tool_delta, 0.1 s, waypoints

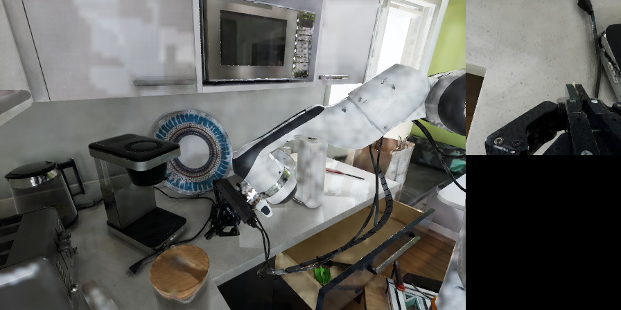R -72 489 572, -68 71 -15, -57 -40 71, 5. Camera 568, 0 36 93, 100 0 0

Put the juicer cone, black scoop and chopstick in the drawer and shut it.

R455475442501500505495
